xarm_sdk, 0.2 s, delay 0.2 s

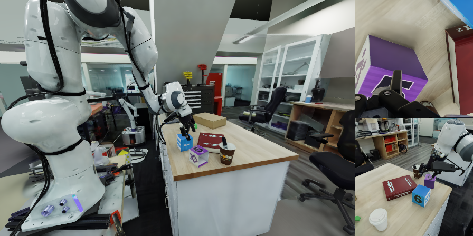R 546 126 135, 33 -4 -94, 75 62 24, 88. Camera 214 -476 455, 35 89 -28, 93 -37 -2
arm.set_servo_cartesian([545.6, 126.1, 134.7, 166.0, 13.5, 125.9])
arm.set_gripper_position(847)

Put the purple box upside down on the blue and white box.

arm.set_servo_cartesian([533.1, 97.6, 115.3, 169.0, 19.8, 109.9])
arm.set_gripper_position(849)
